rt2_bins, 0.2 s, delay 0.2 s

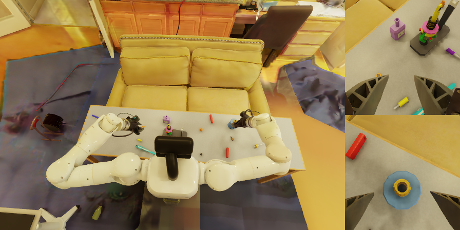R 468 -466 292, 43 24 -87, 49 -87 0, 84. L 344 238 393, 34 -44 -83, -80 -60 0, 39. Camera -164 -8 1500, 49 3 -87, 6 -100 0

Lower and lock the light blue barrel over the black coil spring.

0 133 132 117 128 128 128 15 128 128 128 128 128 128 137
